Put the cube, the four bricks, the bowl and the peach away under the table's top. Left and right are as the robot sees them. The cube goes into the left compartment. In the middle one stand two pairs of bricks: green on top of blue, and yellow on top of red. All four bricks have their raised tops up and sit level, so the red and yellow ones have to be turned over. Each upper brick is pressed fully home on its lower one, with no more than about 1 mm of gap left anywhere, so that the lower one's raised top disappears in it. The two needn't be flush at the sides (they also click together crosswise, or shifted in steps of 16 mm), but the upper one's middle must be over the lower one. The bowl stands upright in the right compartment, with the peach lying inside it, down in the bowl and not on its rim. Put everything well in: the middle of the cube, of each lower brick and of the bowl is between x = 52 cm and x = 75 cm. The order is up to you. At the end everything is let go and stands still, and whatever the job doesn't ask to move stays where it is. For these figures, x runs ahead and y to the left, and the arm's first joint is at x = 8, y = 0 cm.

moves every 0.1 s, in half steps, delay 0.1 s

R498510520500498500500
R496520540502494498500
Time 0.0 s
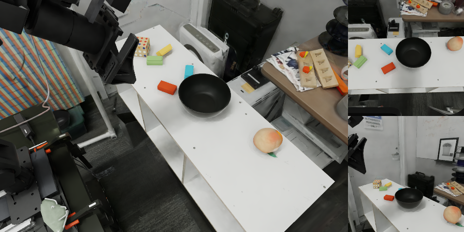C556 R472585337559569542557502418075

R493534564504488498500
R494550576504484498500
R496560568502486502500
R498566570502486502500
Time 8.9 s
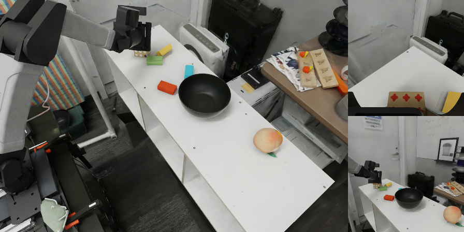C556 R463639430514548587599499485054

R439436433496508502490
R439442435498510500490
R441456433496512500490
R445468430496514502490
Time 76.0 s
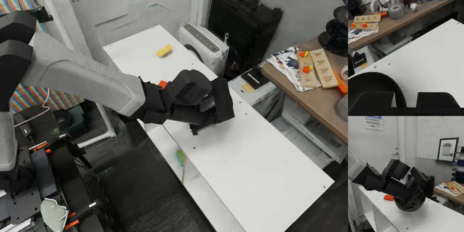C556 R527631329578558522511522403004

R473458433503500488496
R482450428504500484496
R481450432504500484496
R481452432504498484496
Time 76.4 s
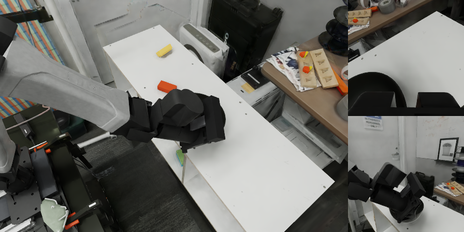C556 R520632314577561519507521403004

R481456434504498484496
R479460437504498484496
R477464435504498486496
R477464433504498486496
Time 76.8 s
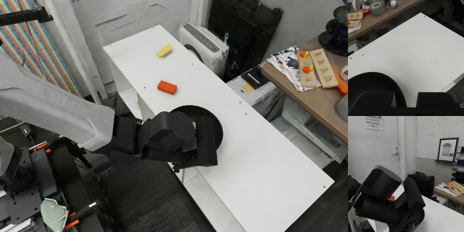C556 R516632302578560517504522403004

R479464435502496486496
R479468433502498486496
R477474433502496486496
R477476439502496486496
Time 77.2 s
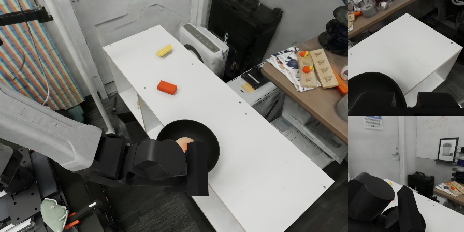C556 R513632290579560515501523403004

R475484437500496486496
R477488439500496486496
R478488443500496486496
R482500446500496486496
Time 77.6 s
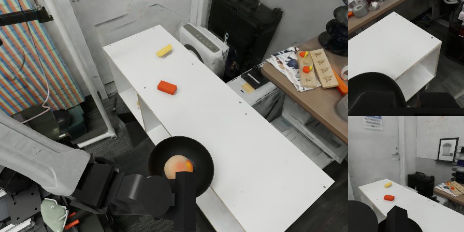C556 R507635278579560513498523403004

R483516450498496486496
R485528458499494488496
R494552467499496492496
R503564476501496494496
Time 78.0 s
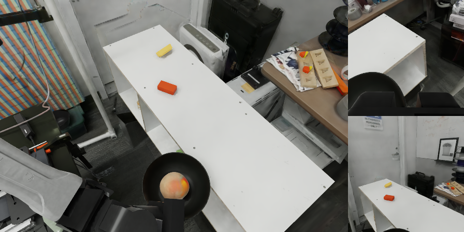C556 R504639267581558510496523403004

R510560481499496492496
R520558484499498490496
R532554479497500488496
R540546480498500486496
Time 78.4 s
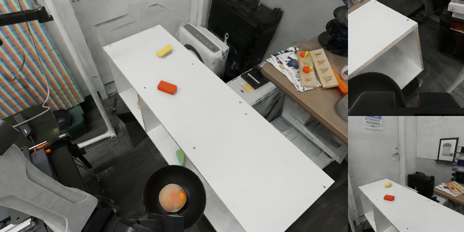C556 R504654264579560510494524403004

R553542480498502484496
R563536479496502481496
R565532479496504481496
R563538481498506486496
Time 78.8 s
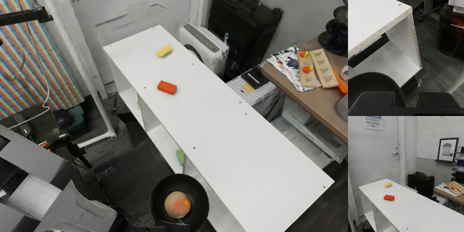C556 R508666262579560510494523403004

R560542483499508488496
R558542484499508490496
R557546492499508490496
R557550498499508490496
